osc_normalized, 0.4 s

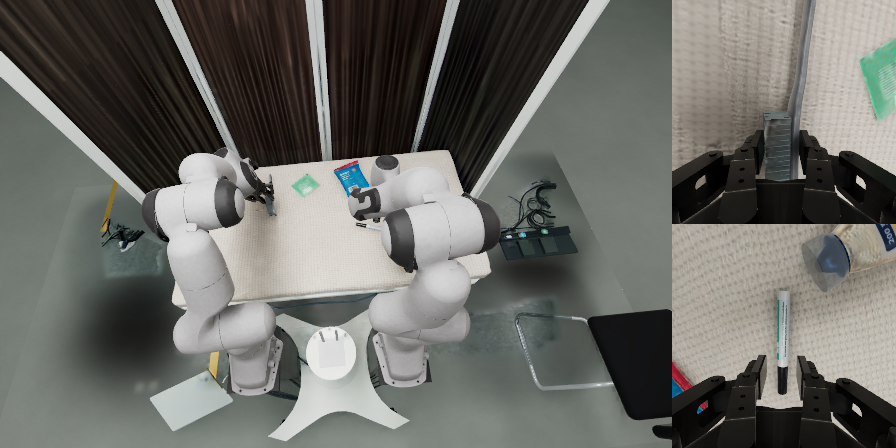R 438 -211 109, 0 0 -100, -96 27 0, 27. L 577 230 51, 6 -29 -96, 20 -93 30, 30. Camera -180 -47 1235, 47 0 -89, -5 -100 -2

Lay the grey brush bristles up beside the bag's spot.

[0.000, 0.000, 0.000, 0.000, 0.000, 0.000, 0.37, -0.002, 0.001, 0.089, 0.000, 0.000, 0.000, 0.99]
